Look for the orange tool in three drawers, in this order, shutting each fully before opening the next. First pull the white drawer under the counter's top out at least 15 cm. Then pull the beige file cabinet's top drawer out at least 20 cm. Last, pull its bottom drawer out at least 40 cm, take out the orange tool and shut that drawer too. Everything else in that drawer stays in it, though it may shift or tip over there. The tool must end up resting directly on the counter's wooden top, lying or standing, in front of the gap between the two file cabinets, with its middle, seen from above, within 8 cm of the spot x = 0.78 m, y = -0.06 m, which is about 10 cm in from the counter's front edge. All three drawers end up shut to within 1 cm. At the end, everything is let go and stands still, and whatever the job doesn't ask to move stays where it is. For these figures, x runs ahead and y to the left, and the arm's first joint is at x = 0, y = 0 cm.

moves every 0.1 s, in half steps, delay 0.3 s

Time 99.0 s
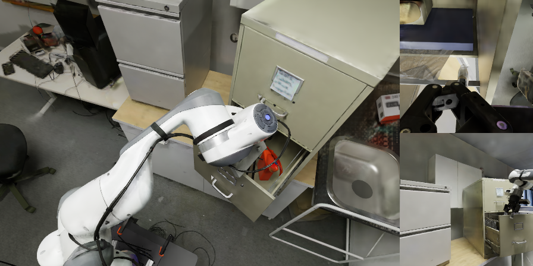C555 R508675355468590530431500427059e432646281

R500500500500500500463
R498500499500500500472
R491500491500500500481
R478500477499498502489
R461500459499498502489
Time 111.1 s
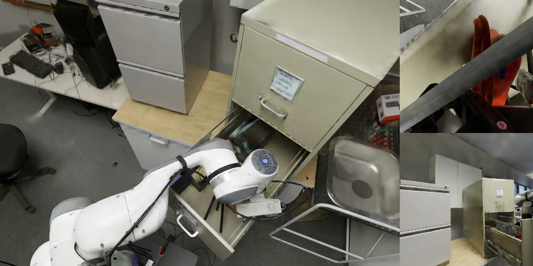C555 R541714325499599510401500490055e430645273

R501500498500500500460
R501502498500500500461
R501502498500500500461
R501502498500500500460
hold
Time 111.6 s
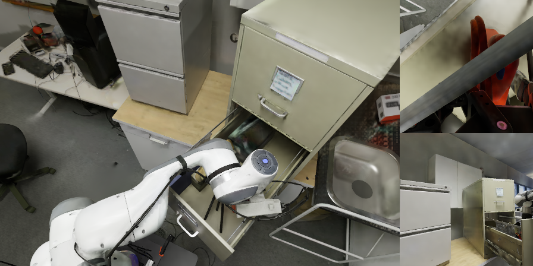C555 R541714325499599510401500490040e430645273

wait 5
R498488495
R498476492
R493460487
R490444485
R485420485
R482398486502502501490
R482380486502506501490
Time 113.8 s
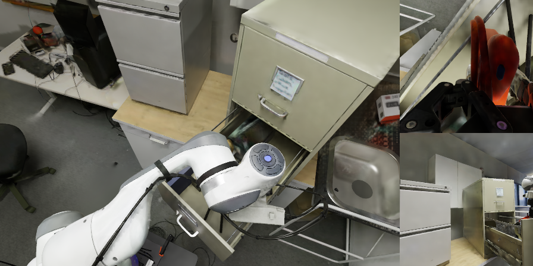C555 R538684316505599515401503510040e427645264

R471406487517538489490
R480434496512526490490
R486456504508514493490
R493474510505506496490
R496480512
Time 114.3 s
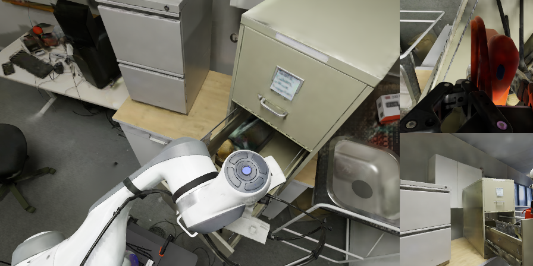C555 R534667311516596523408506540040e421645253

R498480512
R498478512
R499478511
R499482506
R501486503
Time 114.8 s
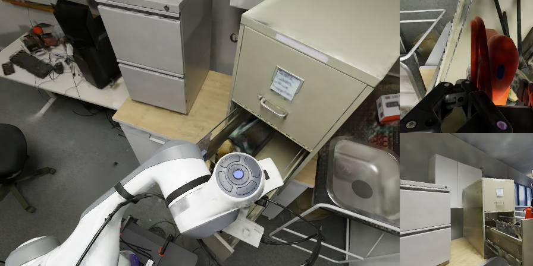C555 R533665310518595525410506543040e419645250

R501490498
R501494498
hold
hold
hold
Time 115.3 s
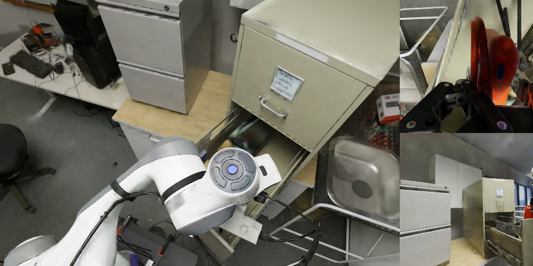C555 R533662311520595525410507544040e419645251

hold
R501484503
R500464504
R500430521501502507490
R504406536502504510490
R499394565503504511490
R496392593502502510490
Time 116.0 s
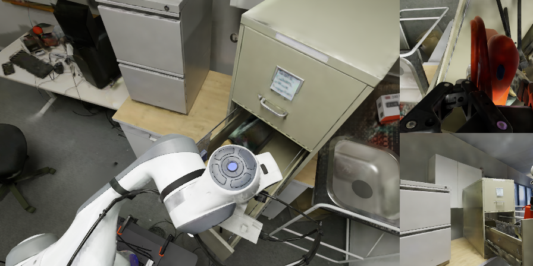C555 R532660311520595525411507544040e420645253

R479408616499500506490
R469422626496500503490
R458442630494500499490
R449456622498504499490
R445470616e514514555
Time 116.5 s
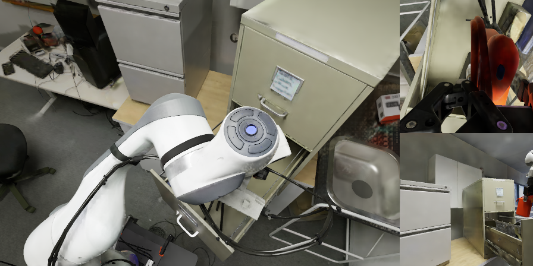C555 R528643325511594531411495546040e430645271

R438478612503506499490
R431486613504504502490
R431494613505504503490
R439508615504506502490
R448518619501506503490
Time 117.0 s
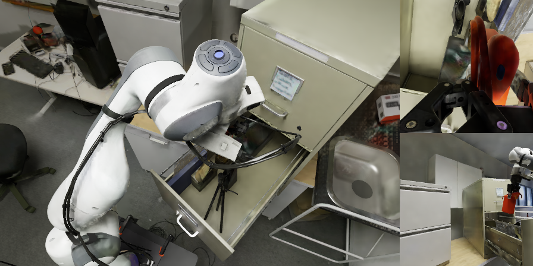C555 R517638351510595530411496545040e435648287

R458534621499508502490
R467544621499510502490e493514546
R475554620499510502490
R476562617496510503490
R482572610495512504490
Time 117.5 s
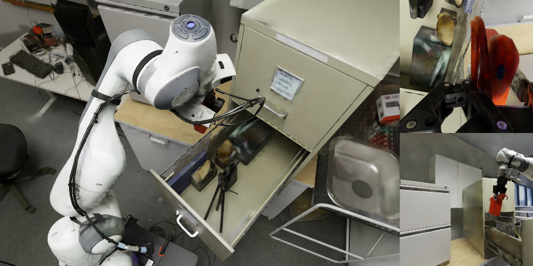C555 R504642374507595529411493545040e433650295

R486578608495514504490
R493586603495514504490
R497590600495514502490
R501596591495516502490
R504600586495516502490
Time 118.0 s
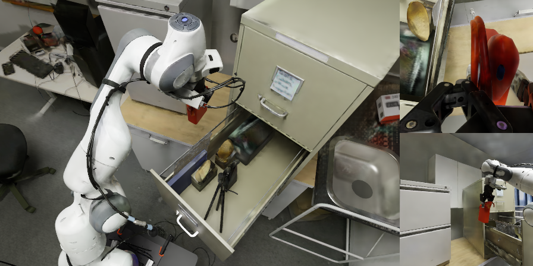C555 R498657397505597523413493549040e433655306

R505602575495518502490
R506606569495518502490
R508606561495520502490
R511606556496520503490e499518522
R512604550496520503490e500516518
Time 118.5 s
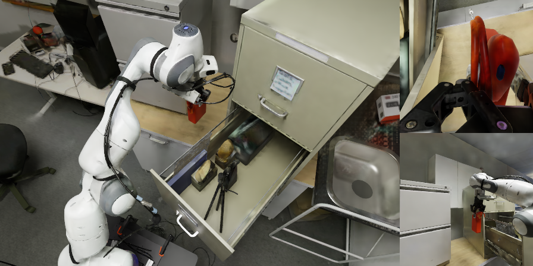C555 R497678414506599515417496556040e433662317

R516602542497520501490
R521596534496522498490
R523594530496522495490
R522590527497522496490
R519586524498522495490
